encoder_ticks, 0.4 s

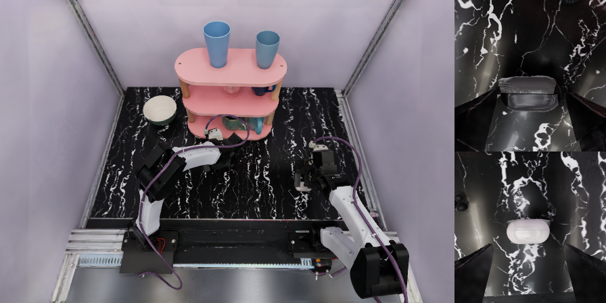R joints 7 54 31 -34 6 7, 220 -291 83, 56 -4 -83, -4 -100 2, 86. L joints -45 115 74 -34 -31 -61, 328 68 19, 52 21 -83, 35 -93 -1, 86. Camera -167 14 973, 50 1 -87, 1 -100 -1
2124,2662,2404,1660,2111,2131,86,1532,3359,2886,1660,1696,1349,86

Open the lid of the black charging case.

2124,2662,2404,1659,2111,2131,87,1532,3359,2888,1658,1697,1349,46
